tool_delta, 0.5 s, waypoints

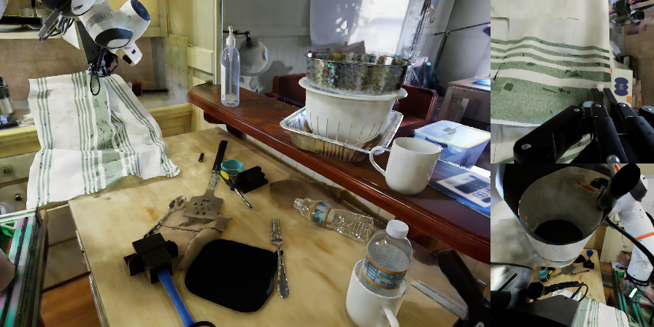R -543 218 1108, -70 60 39, -35 -76 55, 8. Camera 479, 2 46 89, 100 -4 0

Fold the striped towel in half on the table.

R544443399461507477492
